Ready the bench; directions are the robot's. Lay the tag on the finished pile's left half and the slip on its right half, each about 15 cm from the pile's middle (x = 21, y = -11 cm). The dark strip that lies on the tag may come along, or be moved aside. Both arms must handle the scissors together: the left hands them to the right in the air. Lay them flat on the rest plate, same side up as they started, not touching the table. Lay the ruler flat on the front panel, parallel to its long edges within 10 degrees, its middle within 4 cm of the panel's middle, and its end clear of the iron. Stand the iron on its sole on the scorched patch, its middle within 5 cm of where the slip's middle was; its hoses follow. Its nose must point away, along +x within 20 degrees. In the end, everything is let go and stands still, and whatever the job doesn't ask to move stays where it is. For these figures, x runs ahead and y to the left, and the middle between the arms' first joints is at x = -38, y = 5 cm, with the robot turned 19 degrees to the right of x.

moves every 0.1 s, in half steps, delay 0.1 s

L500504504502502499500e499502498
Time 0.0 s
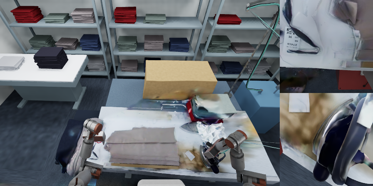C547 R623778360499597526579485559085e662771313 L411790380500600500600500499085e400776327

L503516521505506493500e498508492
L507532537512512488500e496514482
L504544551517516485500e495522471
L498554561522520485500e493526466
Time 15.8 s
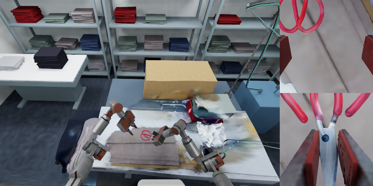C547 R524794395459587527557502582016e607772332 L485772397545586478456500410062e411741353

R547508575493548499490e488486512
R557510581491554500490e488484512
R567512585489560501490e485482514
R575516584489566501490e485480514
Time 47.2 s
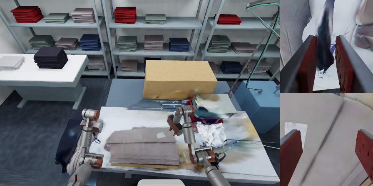C547 R565788402500600500545500411048e589758339 L401790401499600501598501480015e402765337

hold
hold
hold
hold
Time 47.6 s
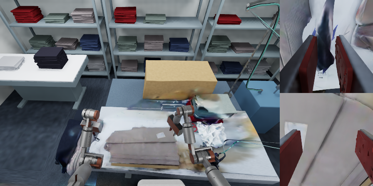C547 R565788402500600500545500411048e589758339 L401790401499600501598501480015e402765337

hold
hold
hold
hold
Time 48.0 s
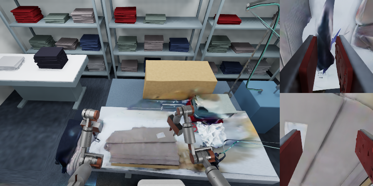C547 R565788402500600500545500411048e589758339 L401790401499600501598501480015e402765337

hold
hold
hold
hold
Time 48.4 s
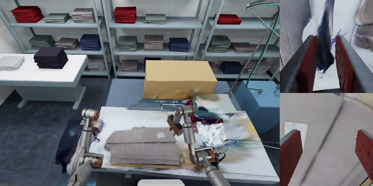C547 R565788402500600500545500411048e589758339 L401790401499600501598501480015e402765337

hold
hold
hold
hold
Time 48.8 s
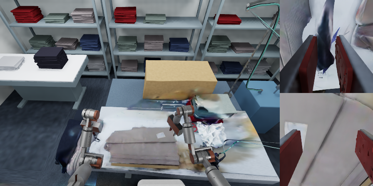C547 R565788402500600500545500411048e589758339 L401790401499600501598501480015e402764337

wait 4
L503504507e501498502
L514512524500502500500e504490509
L527524547499504498500e506482517
L537534564499504498500e509472523
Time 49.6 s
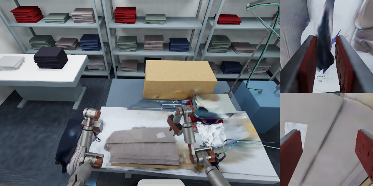C547 R565788402500600500545500411048e589758339 L403794406500600500598500479015e402762339

L543544571500504500500e512468525
L544550570e515464526
L541554567500502500500e516462528
L535554559e513460527
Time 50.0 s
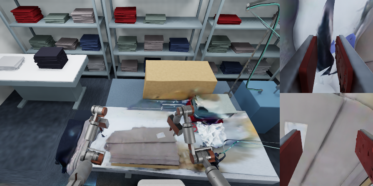C547 R565788402500600500545500411048e589758339 L412805421500600499597500477015e405755345

L525550548e511462523
L515542537e511468519
L510532526501498502500e509476514
L505516515e506486508
